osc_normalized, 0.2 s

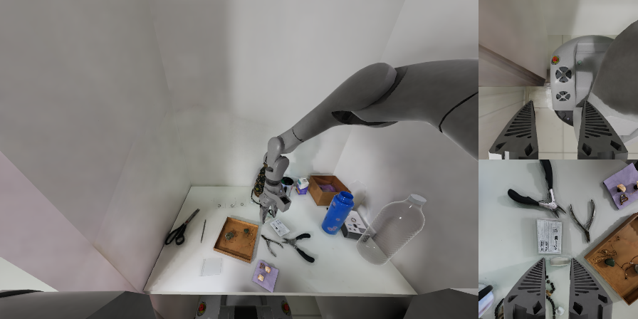R 348 -123 21, 0 0 -100, -48 87 -1, 62. L -53 224 -292, 18 0 -98, 0 -100 0, 119. Base. Camera -114 23 631, 87 0 -50, 0 -100 0

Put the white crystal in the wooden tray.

[0.003, -0.001, -0.009, 0.000, 0.000, 0.000, -0.06, 0.000, 0.000, 0.000, 0.000, 0.000, 0.000, -0.99, 0.000, 0.000, 0.000]
